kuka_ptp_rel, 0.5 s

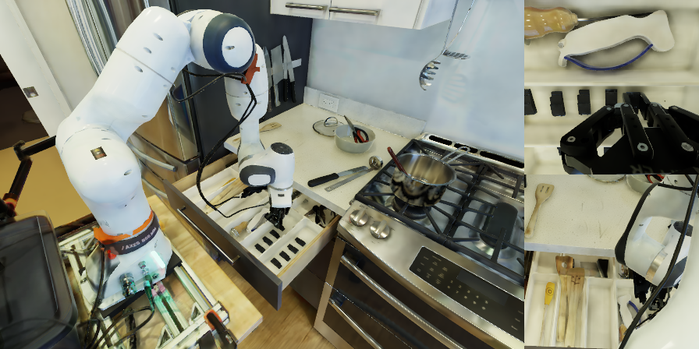R joints -6 45 -2 -133 33 178 51, 440 -106 -123, -1 0 -100, 100 -3 -1, 18. Camera -77 -525 638, 56 55 -62, 69 -72 -1

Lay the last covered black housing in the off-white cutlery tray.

PTP_REL {A1 -0.40, A2 1.16, A3 0.38, A4 0.73, A5 0.09, A6 0.51, A7 -0.23}
GRIP(0.0)
